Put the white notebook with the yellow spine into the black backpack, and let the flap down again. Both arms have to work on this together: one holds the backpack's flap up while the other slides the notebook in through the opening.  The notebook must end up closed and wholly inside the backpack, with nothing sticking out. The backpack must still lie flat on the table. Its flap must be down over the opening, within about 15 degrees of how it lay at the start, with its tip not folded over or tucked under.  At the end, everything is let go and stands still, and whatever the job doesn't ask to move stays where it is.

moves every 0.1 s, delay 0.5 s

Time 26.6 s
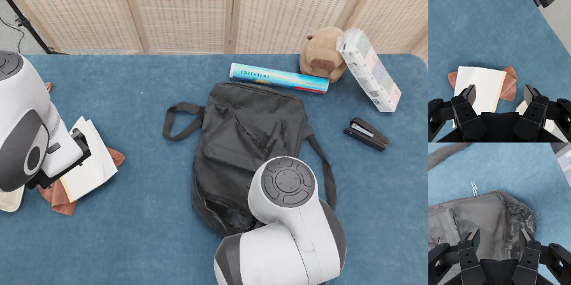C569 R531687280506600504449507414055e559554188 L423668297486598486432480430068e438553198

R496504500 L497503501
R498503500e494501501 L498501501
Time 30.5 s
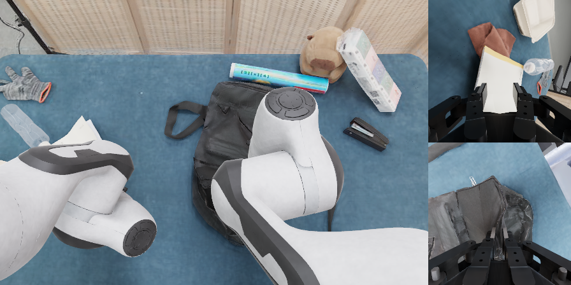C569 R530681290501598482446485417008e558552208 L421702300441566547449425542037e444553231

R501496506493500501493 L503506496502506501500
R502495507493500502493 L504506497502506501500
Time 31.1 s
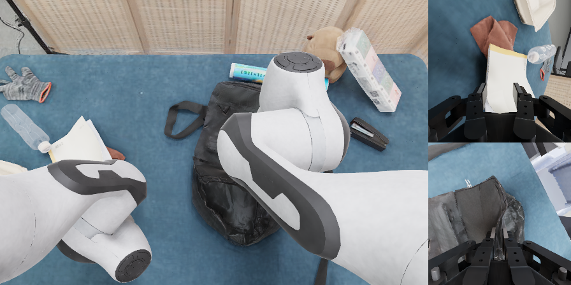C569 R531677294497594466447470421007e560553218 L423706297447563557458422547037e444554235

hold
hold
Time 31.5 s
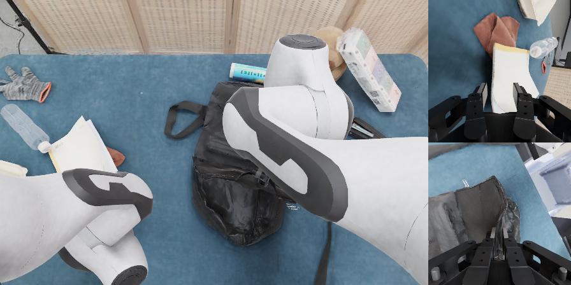C569 R532676295495592461448464422007e561553222 L424707296450562561461421548037e445555236

hold
L498510504501500502500
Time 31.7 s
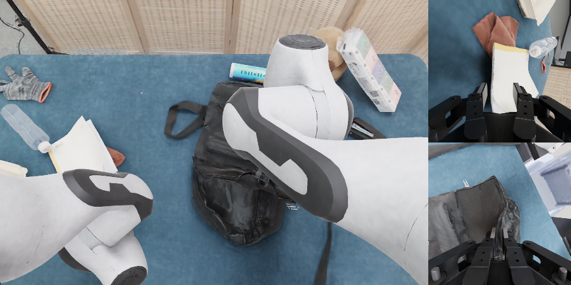C569 R532676295496592461448464422007e561553222 L424707296450562561461421548037e445555237

L496520508503500503500
L495521512504500503500
L495513512504500503500
L491501513505500504500
L489501512505500504500
L488503513505500504500
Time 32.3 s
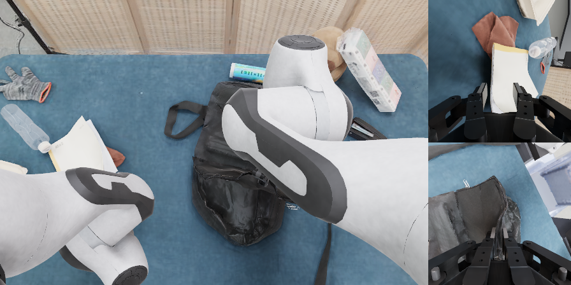C569 R532676295496592461448464422007e561553222 L423710297449559562463419546037e446558244

L488502515505500504500
L492500510504500503491
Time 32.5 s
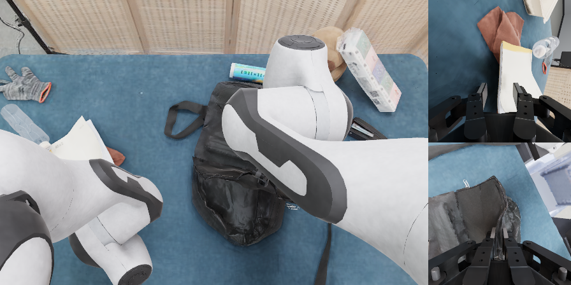C569 R532676295496592461448464422007e561553222 L422714300447556564465417544037e447561252

L497501502501500501491
L501500498500500500494
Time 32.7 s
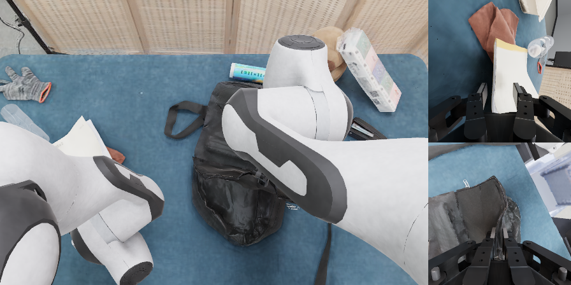C569 R532676295496592461448464422007e561553222 L420714302446552566467415540037e447563255

L501498500
L500498500
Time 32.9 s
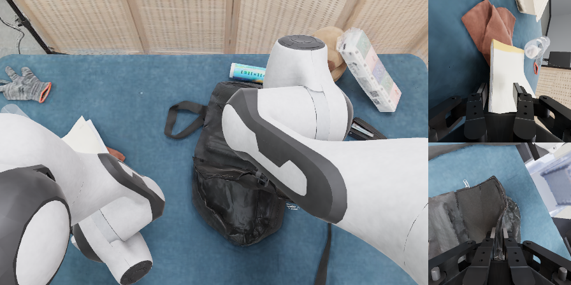C569 R532676295496592461448464422007e561553222 L418714306444548568470412537037e447565259

L500498500
hold
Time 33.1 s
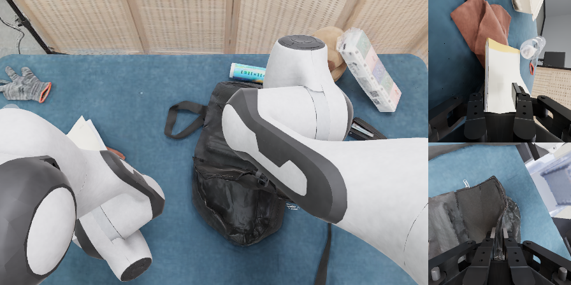C569 R532676295496592461448464422007e561553222 L417715306444547568471412536028e447566260

hold
hold
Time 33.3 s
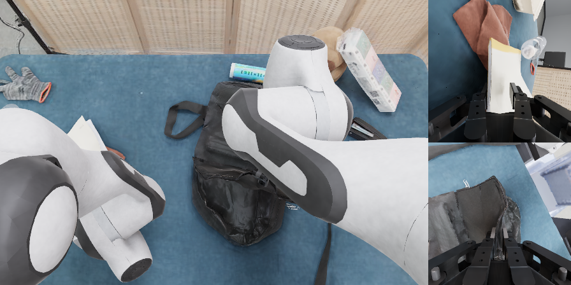C569 R532676295496592461448464422007e561553222 L417715306444547568471411536028e447566260

hold
L500499500500500500486
L500499500500500500486
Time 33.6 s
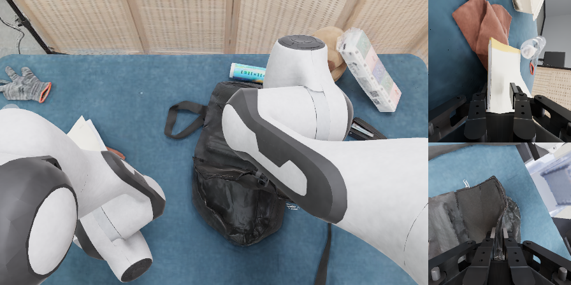C569 R532676295496592461448464422007e561553222 L417714306444546568471411536028e447566260

L499497500500500500475
L499496500500500500484
L500495500500500499486
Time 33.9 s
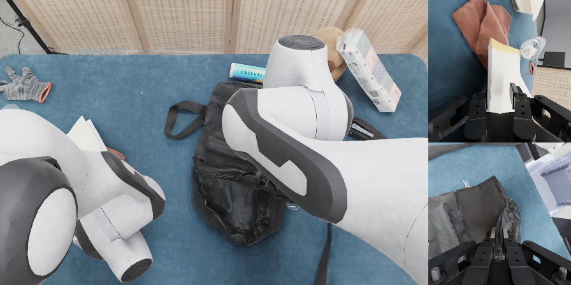C569 R532676295496592461448464422007e561553222 L417714306444546568471411536028e447566260

L501497499499501499492
L500483499501501501493
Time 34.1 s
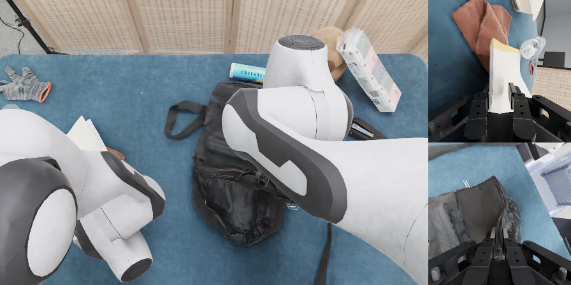C569 R532676295496592461448464422007e561553222 L417714306444546568471411536016e447566260

L499468500504500503493
L500457499505500504493
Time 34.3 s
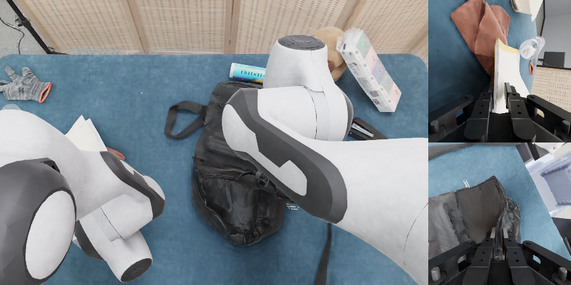C569 R532676295496592461448464422007e561553222 L417713306443546568471411536008e447565259

L502459498504500504493
L501478498502500502493
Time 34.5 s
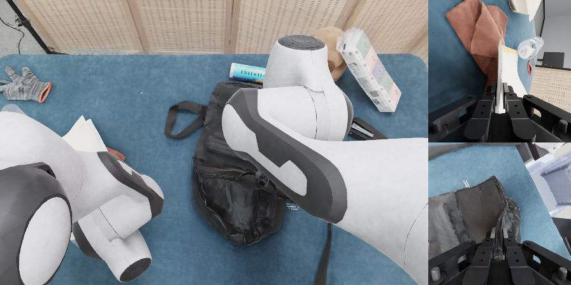C569 R532676295496592461448464422007e561553222 L417712306444547568470412536008e447564257

L500494500
L500504500
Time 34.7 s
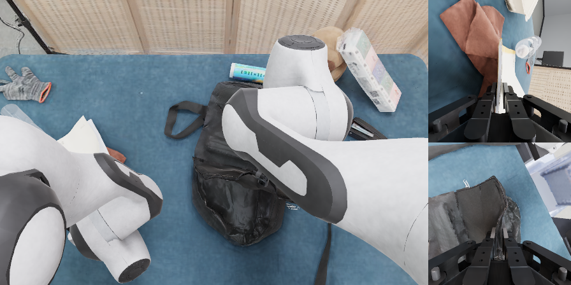C569 R532676295496592461448464422007e561553222 L416706307443544570472410534008e447561250

L499501502
hold
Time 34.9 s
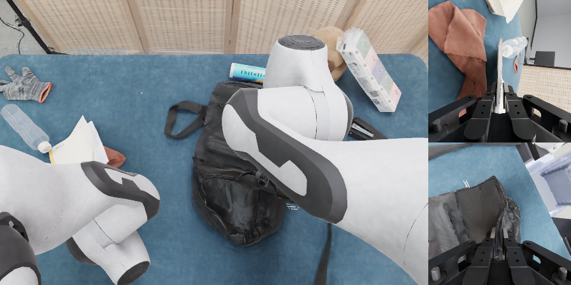C569 R532676295496592461448464422007e561553222 L417698306442540571475408531008e446556241

hold
hold
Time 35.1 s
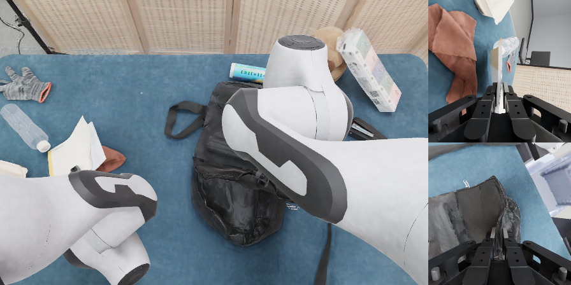C569 R532676295496592461448464422007e561553222 L417696306442540571475408531008e446555237

hold
hold
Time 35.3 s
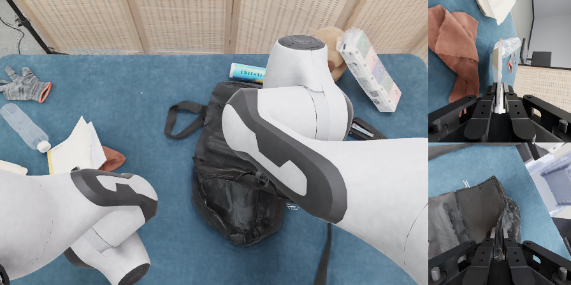C569 R532676295496592461448464422007e561553222 L417696306441540571475408531008e446555238

hold
L515499500501499501493
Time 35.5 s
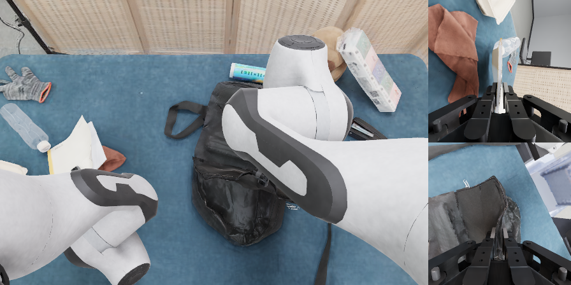C569 R532676295496592461448464422007e561553222 L417696306442539571475408531008e446555238

L530497499502498502493
L542497499503498503493
L526499498502498502493
L520499498501498502493
L525497498502498502493
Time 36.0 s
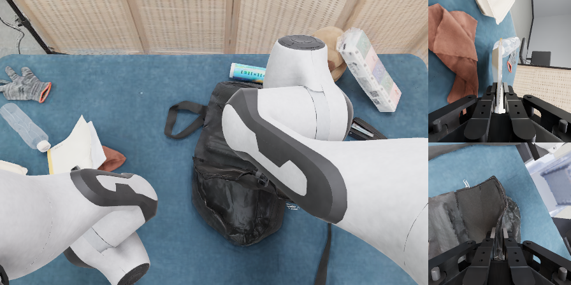C569 R532676295496592461448464422007e561553222 L418696306441539571475408530008e447555238

L539495498503499503493
L527498497
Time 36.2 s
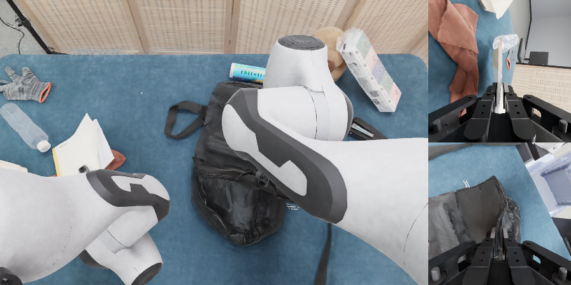C569 R532676295496592461448464422007e561553222 L427695306440536572477407528008e450556238

L520498496501498502493
L523496496501498502493
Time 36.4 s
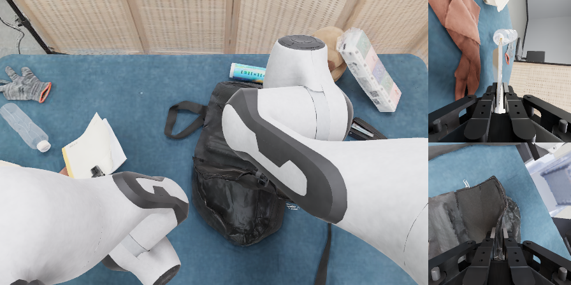C569 R532676295496592461448464422007e561553222 L430695306439535571477406526008e453556239

L530496495
L524496483502500502493
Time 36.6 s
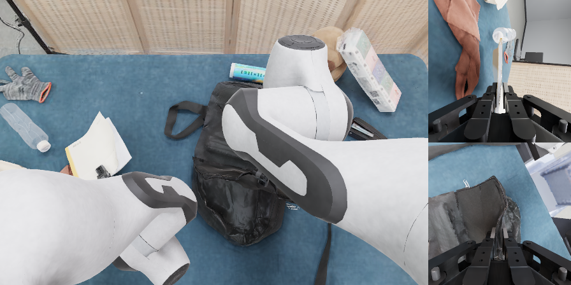C569 R532676295496592461448464422007e561553222 L439693306438532572479405524008e456557239

L512495473502500502493
L515494468502501502493
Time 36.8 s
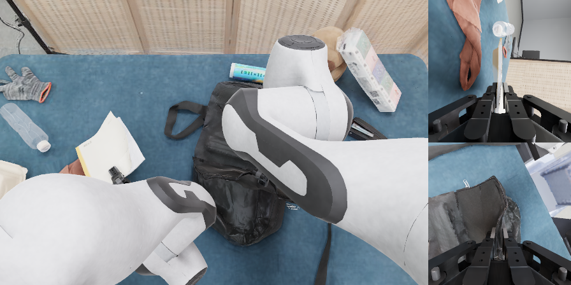C569 R532676295496592461448464422007e561553222 L441693305437531571479405523008e458557240

L519495467501503501493
L517496469501502501493
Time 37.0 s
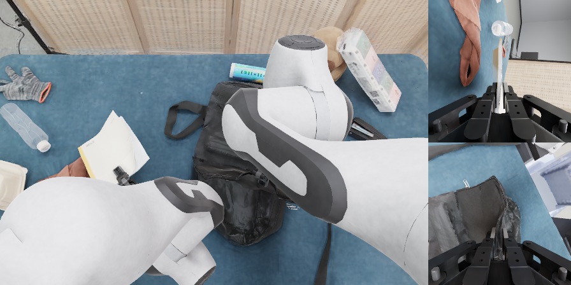C569 R532676295496592461448464422007e561553222 L449692304437529572480404522008e460558239

L517498468500503501493
L511499478
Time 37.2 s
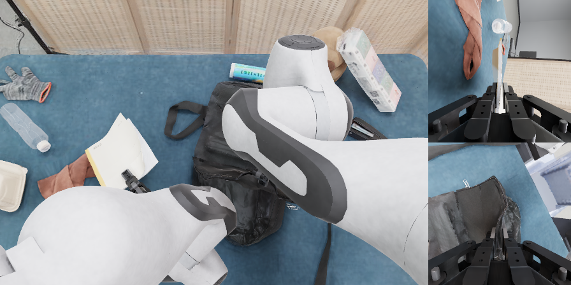C569 R532676295496592461448464422007e561553222 L451691300436528572482404521008e463558238

L514500480500503500493
L516500479500505500493
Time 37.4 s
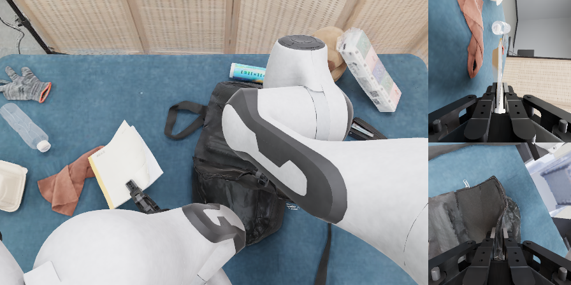C569 R532676295496592461448464422007e561553222 L455690293438526574483404520008e464557235

L525500470500508500493
L516499477501505500493
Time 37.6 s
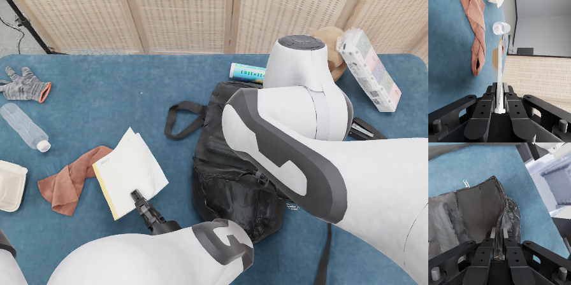C569 R532676295496592461448464422007e561553222 L459689287439526575484403520008e466557232

L511500479500504500493
L512501476500506501493
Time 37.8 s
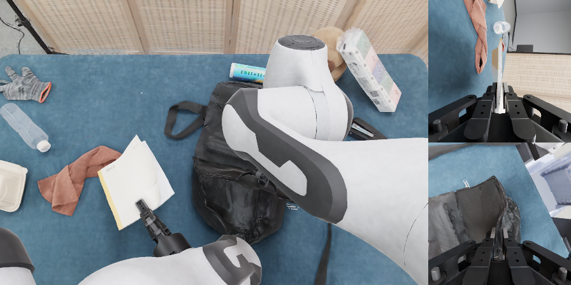C569 R532676295496592461448464422007e561553222 L461689284440526576484403521008e467557230

L519501465500509501493
L511499475501506500493
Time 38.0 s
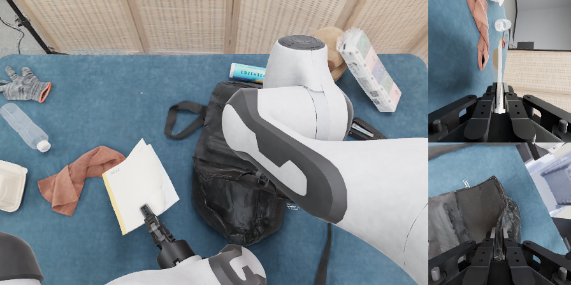C569 R532676295496592461448464422007e561553222 L467689278446526580485403522008e468557228

L505500478500504500493
L504500475499505500493
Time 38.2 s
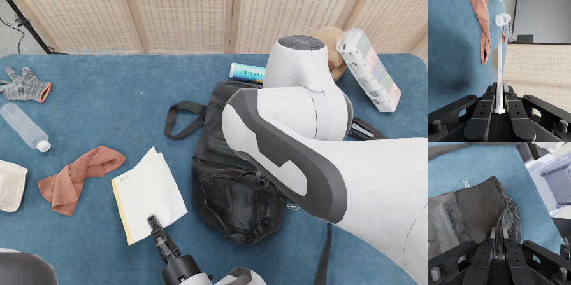C569 R532676295496592461448464422007e561553222 L468689275448526581486403521008e469557225

L509501462499509500493
L506499472500507500493
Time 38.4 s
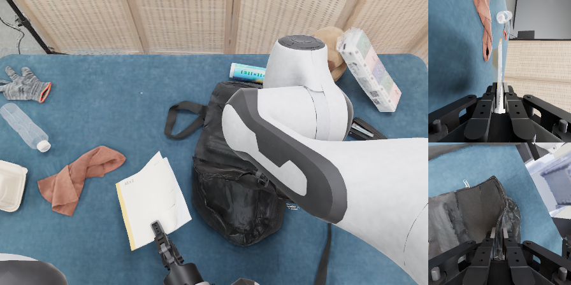C569 R532676295496592461448464422007e561553222 L473689268454525585488403522008e471557223

L509499480501508501493
L516501479500512501493
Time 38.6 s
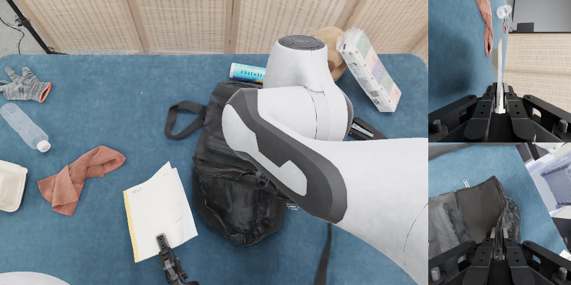C569 R532676295496592461448464422007e561553222 L474689265456525586488403522008e472557221

L528502478500519500493
L532499484500519500493
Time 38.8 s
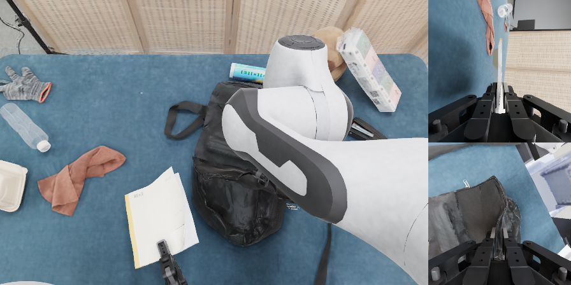C569 R532676295496592461448464422007e561553222 L476689257463526589490404524008e472557218

L533500497500517500493
L535501501500517500493
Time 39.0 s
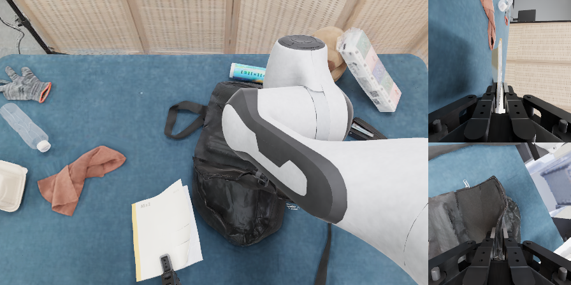C569 R532676295496592461448464422007e561553222 L477689254466526591491403524008e473557216

L536501502500518500493
L535501504500517501493
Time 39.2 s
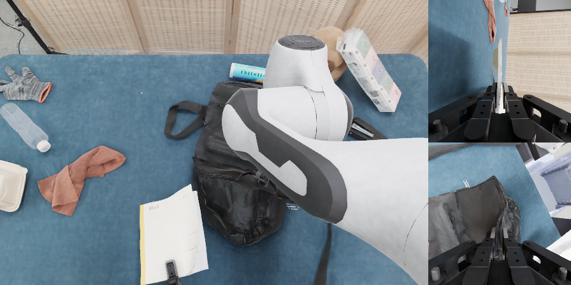C569 R532676295496592461448464422007e561553222 L483689248480526595495403525008e474558215

L522501504499510501493
L511507516499503500493
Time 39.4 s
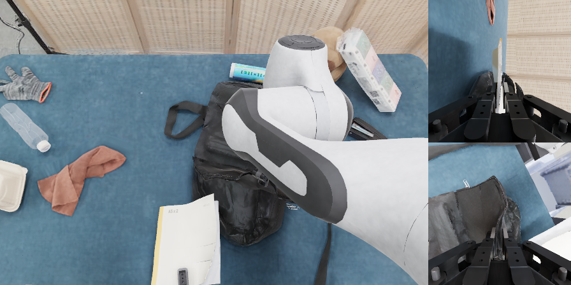C569 R532676295496592461448464422007e561553222 L490689247492526596498403525008e474558213

L505512527498500501493e512506521
L506516533
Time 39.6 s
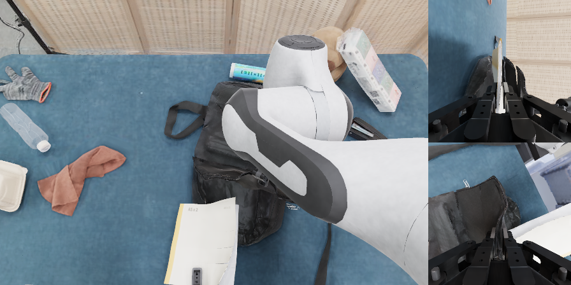C569 R532676295496592461448464422007e561553222 L498689247505525597501403525008e474558213

L507516532497500501493
L510513529497501500493
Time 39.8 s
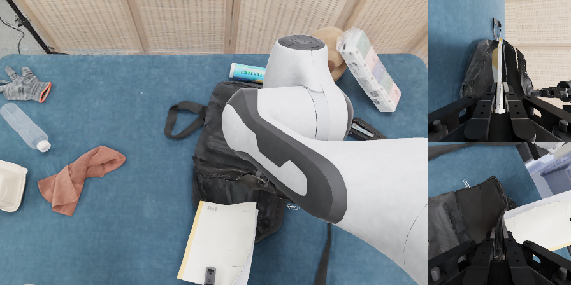C569 R532676295496592461448464422007e561553222 L504689248514525596504403525008e473558213

L507511525
L507512528497500501493
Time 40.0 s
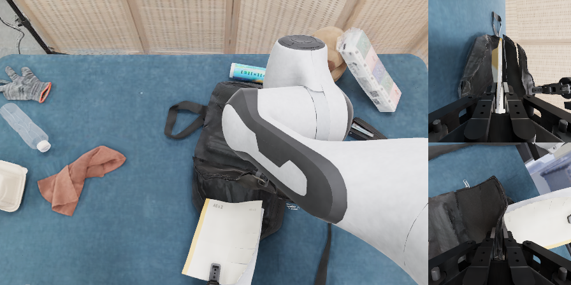C569 R532676295496592461448464422007e561553222 L505691253515526595504403526008e475558217

L509514528496501501493
L507512525496500501493
